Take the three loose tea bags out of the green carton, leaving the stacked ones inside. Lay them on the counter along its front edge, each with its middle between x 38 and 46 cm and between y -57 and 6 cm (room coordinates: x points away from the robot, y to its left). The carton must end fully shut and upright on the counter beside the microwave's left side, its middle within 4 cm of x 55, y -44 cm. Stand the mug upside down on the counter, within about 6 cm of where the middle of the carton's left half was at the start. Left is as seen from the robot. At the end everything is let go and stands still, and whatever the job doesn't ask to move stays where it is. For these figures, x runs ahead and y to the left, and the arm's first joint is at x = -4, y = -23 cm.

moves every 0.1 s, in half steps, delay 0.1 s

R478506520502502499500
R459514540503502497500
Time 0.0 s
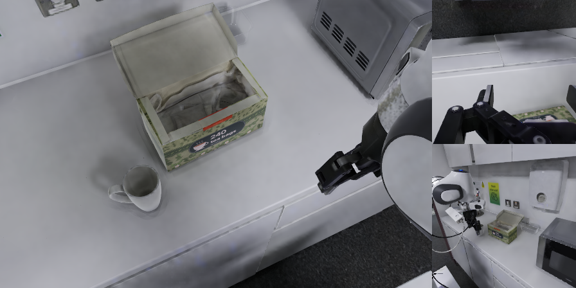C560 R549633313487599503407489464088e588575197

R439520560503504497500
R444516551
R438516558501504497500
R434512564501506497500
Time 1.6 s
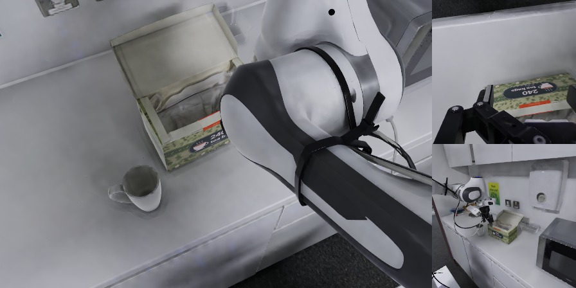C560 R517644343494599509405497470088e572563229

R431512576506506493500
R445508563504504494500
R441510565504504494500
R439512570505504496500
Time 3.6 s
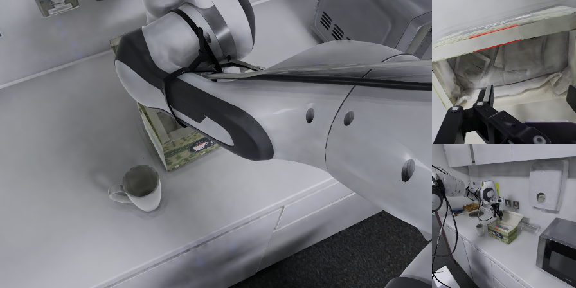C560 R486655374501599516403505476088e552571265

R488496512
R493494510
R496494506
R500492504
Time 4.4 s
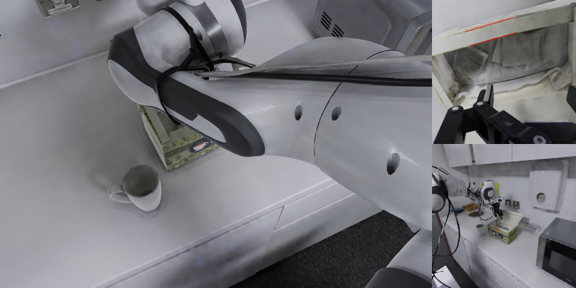C560 R484654376503599517403507477088e551572267

hold
hold
hold
hold
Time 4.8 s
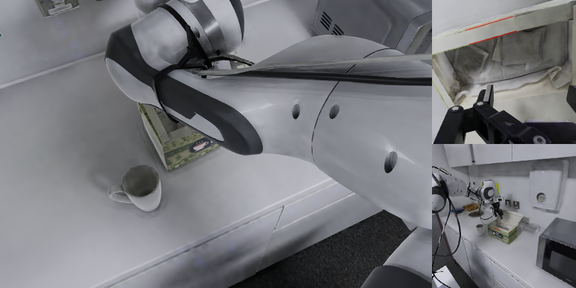C560 R484654376503599517403507477088e550573267

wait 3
R505528491500500500495
R510556483500500500495
R514574477
R512590482
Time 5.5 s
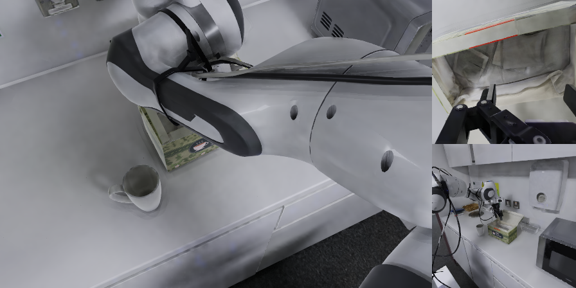C560 R485657375504599515403508477083e550573267

R510590487
R507580490
R505570496
R504558498
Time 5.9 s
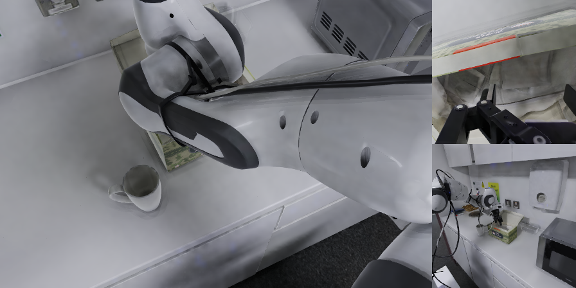C560 R486671373505599515403508477083e550574269

R504546498
R504538500
R504532500
R504526500
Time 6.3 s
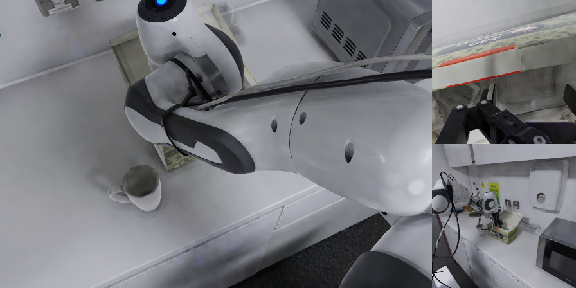C560 R486677373505599515403508477083e549575270

R504526500
R504526500
R505526502
R505522502
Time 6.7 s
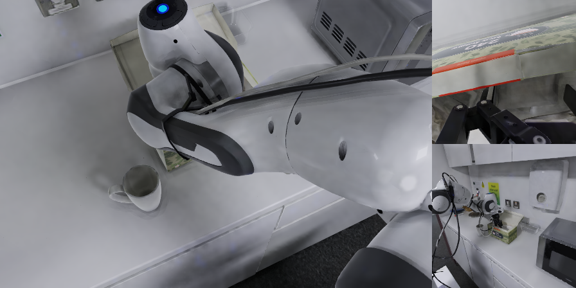C560 R486680373504599515403508477083e548575271

R505516502
R505512502
R504508500
R504506500
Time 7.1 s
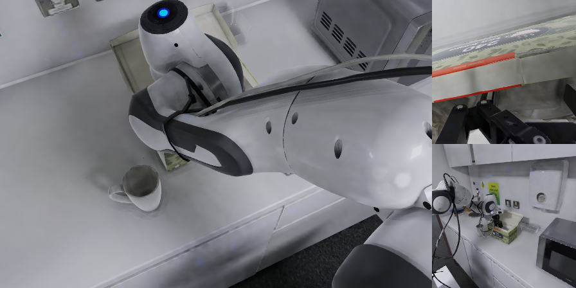C560 R486681373504599515403508477083e548576271

R505504498
R505502496
R505502496501500502460
R505502496500500500460
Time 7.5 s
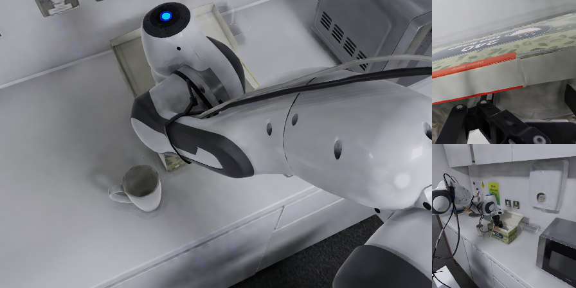C560 R486681373503599517403507477081e548575271

R505504496500500500460
R502512495498500501460
R500512496497500499460
R500512496497500499460
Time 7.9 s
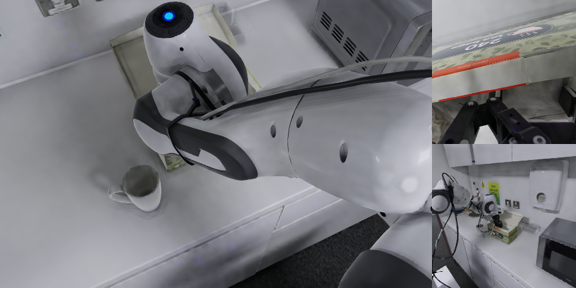C560 R486680373503598518403507477068e549575270

R500512496497500499460
R500512496
R500512496
R500512496
R500512496
R500512496
R500512496
R500512496
R500512496
R500512496
R500512496
R500512496
R500512496
R500512496
R500512496
R500512496
R500512496
R500512496
R497496499497490499490
R495480504497480499490
R492470512497462499490
R488460518497450499490
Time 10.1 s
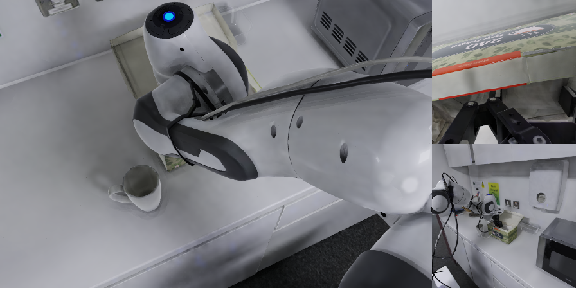C560 R486680373503598518405508471068e549575270

R487418521496458502490
R485378520496470502490
R488342507495482502490
R491320495495488502490
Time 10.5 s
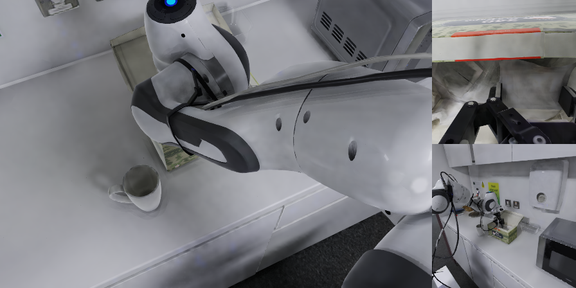C560 R485671377501598519410509457068e550574269

R493360488495492502490
R507404462490492502490
R519448435486494502490
R529470417481494502490
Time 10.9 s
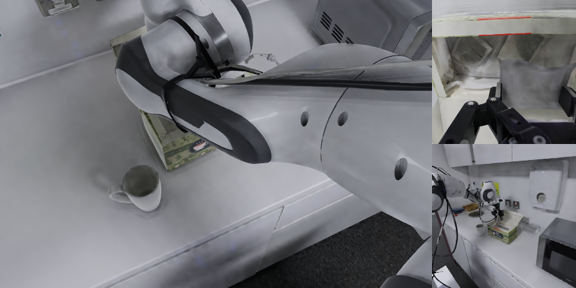C560 R486655374501598518411509456068e553571264

R538482403481494502490
R541486395481494502490
R543488389482494504490
R535486410486494504490
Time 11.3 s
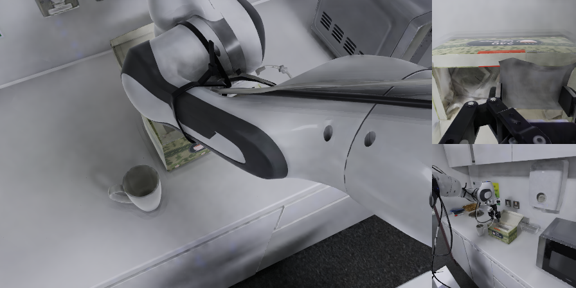C560 R490656364501599511411506456068e555568258

R534494413486494504490
R534504413486494502490
R535516406484494503490
R528508424486494502490
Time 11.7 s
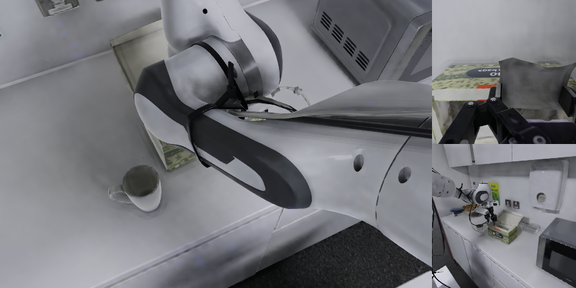C560 R496659353501600505410504456068e559566251

R523520433490494502490
R519530439493494505490
R517546440496494506490
R510534454498494505490
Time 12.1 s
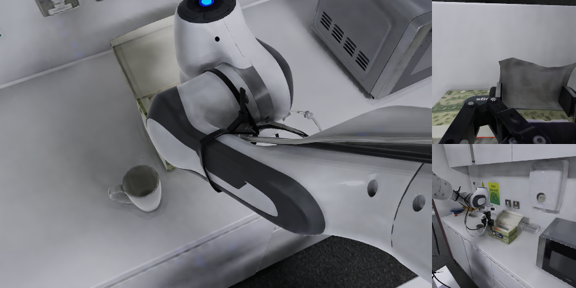C560 R500666343503600500410503456068e561565247

R507542462501494506490
R502548471501494506490
R501560471501494506490
R497544479501496506490
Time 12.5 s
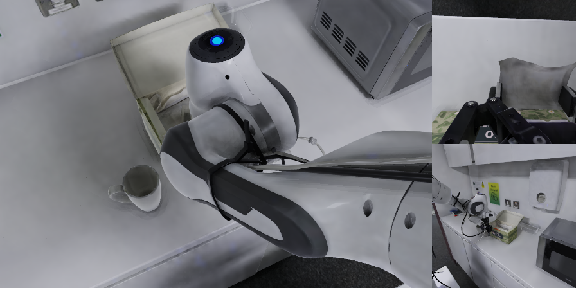C560 R503678337503600500411502455068e562564245

R493544484501496506490
R491542489501496506490
R487542490498496505490
R486540493498496505490
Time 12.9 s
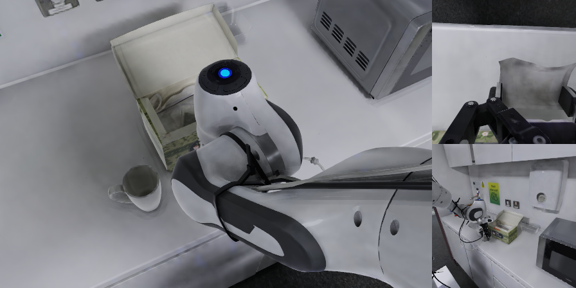C560 R505687334502600500411502455068e561565246

R484532498498496505490
R481518502498496505490
R481512506500496504490
R479508507500496504490
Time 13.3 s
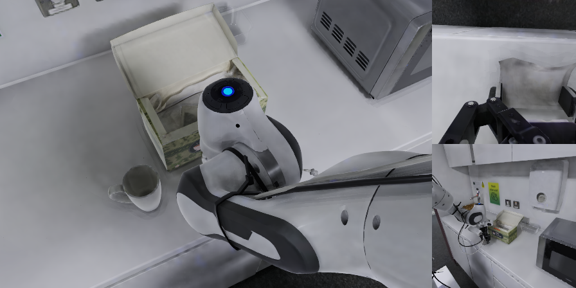C560 R506693332502600500411502455068e560565248

R480508509500496504490
R480508509
R481508511
R481508511
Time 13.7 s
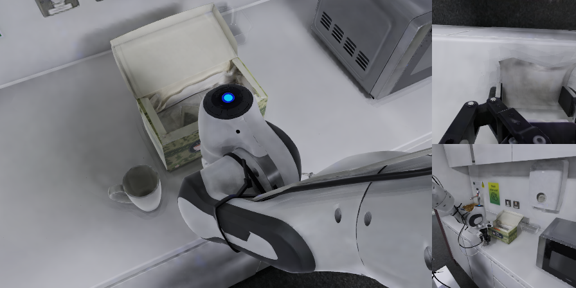C560 R506695332502600500411502455068e560565249

R481504511
R481498511
R481492511
R481490511500496504516
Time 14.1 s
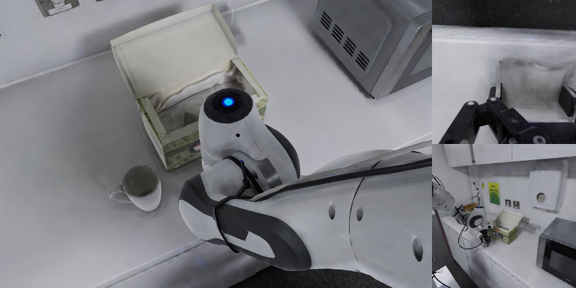C560 R506697332502600500411502455068e559566251

R481488511500496504516
R482488510500498504516
R487490510499498503510
R493494510
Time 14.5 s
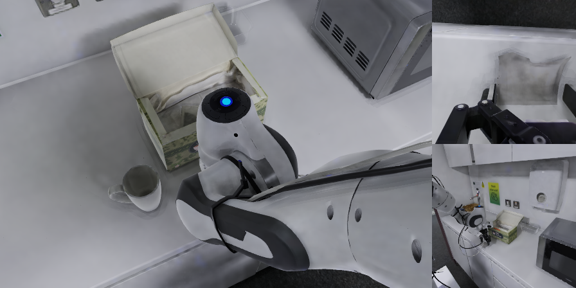C560 R503696333500600501411501454084e559566251

R498498505
hold
hold
R503502497
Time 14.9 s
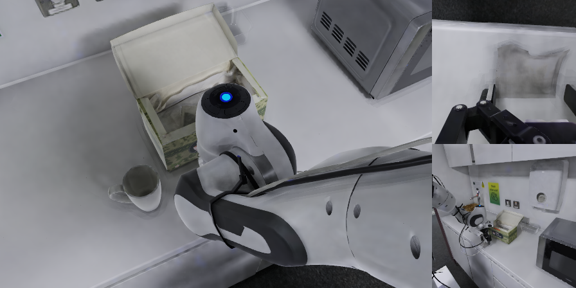C560 R503696334500600501412500453084e559566251

R503500497
hold
hold
hold
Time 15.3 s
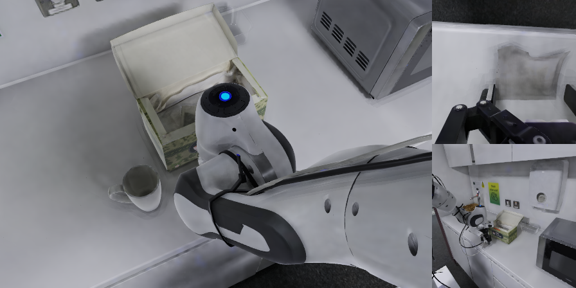C560 R503696334500600500412500453084e558566251

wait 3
R501454502500502500500
R499410503502504499500
R498368510504510500500
R497342512507516501500
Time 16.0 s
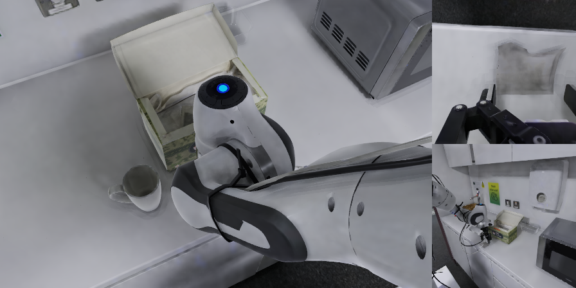C560 R502689335501600499411500454084e560565249

R498336516509522500500
R498340520508526499500
R490364548508532499500
R483386575510538498500
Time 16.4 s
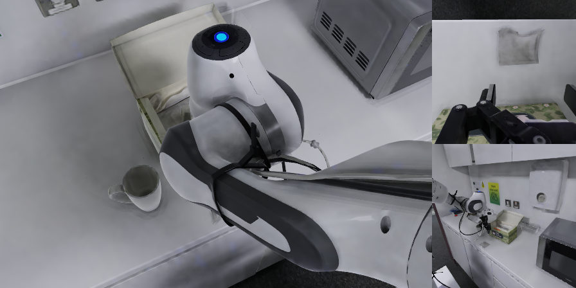C560 R501665338500600502408501462084e563564242

R478428595509538496492
R477462606508536494492
R474488610508534492494
R471502613506534493495
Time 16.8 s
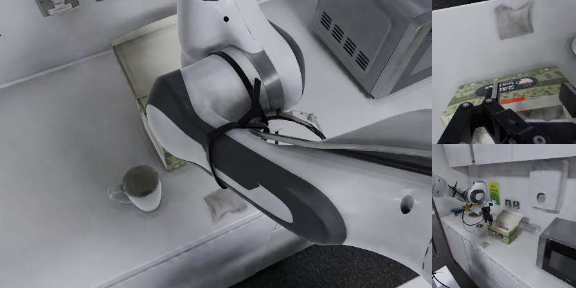C560 R498653350500600507403501477075e562565246

R470506616506532493495
R470504611506530493500
R477502587506524493500
R481502576506522493500
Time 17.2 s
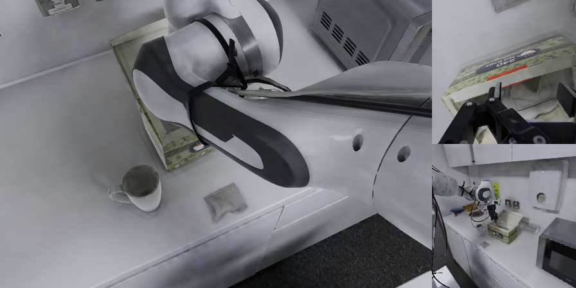C560 R494653363502600508401502489070e557568257

R485500566506520493500
R487498560506518493500
R489498555506516493500
R490500548507516495500
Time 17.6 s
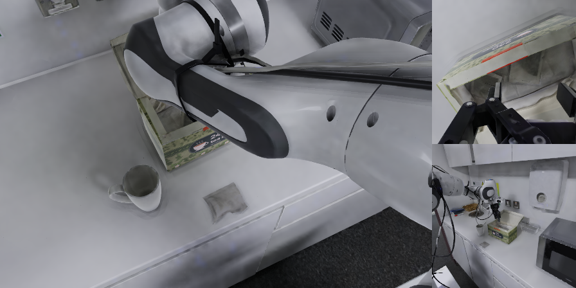C560 R492653370503600509400503494070e554570263

R492502543505514496500
R495504537504512494500
R496502535504512494500
R496502535506512493500
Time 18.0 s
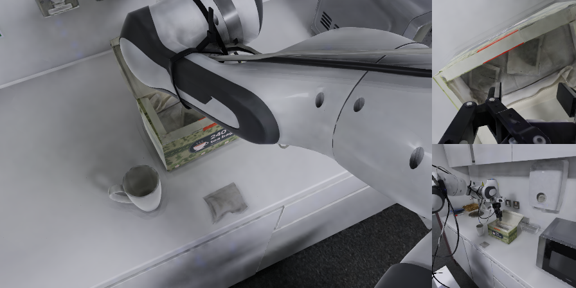C560 R490653374503600509400503498070e553572267

R497504532506512493500
R498504525506510493500
R500504520504508494500
R500504515504508494500
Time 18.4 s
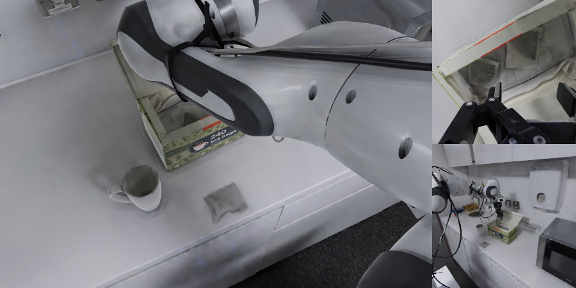C560 R490653377503599510400503501070e552573269

R501504513504506494500
R501504513504506494500
R500504511504506494500
R500504509505506496500
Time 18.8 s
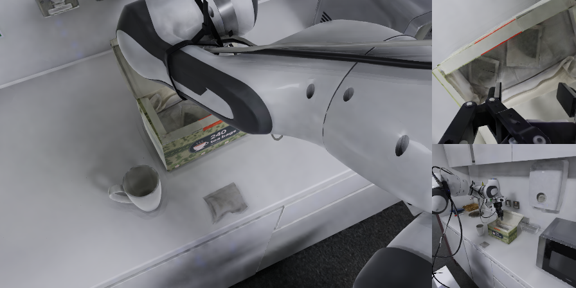C560 R490653378505599510400504502070e551574270

R498504505
R499502503
hold
hold
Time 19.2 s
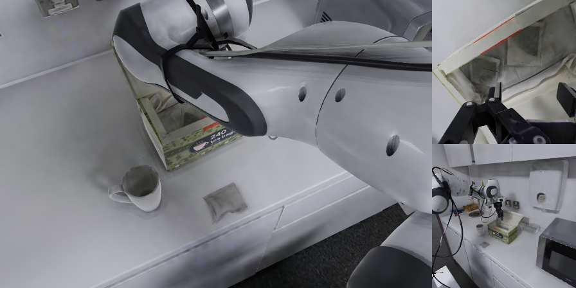C560 R490653378507599511400506504070e551574270

hold
hold
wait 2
R496530502
R493560503501498502500
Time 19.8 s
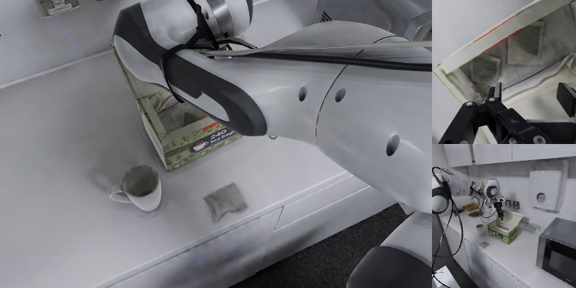C560 R490653379506599512400506504070e550574271

R493578503
R496594500
R499592498
R500580496
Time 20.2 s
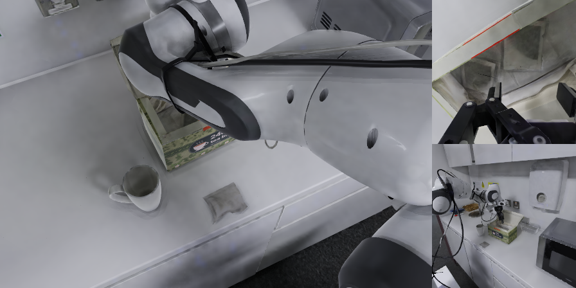C560 R489665380506599511400505503070e549576273

R502566495
R504552494
R504542494
R504536494
